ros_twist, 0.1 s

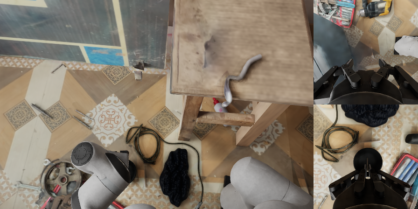R 483 -283 55, -16 -4 -99, -21 98 -1, 7. L 335 271 327, 4 2 -100, -100 5 -3, 85. Camera 301 -171 1057, 9 -39 -92, -98 -22 0

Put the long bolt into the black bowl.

right_twist: {linear: {x: 0.000, y: 0.000, z: 0.000}, angular: {x: 0.00, y: 0.00, z: 0.00}}
right_gripper: {position: 0.002}
left_twist: {linear: {x: 0.000, y: 0.000, z: 0.000}, angular: {x: 0.00, y: 0.00, z: 0.00}}
left_gripper: {position: 0.085}
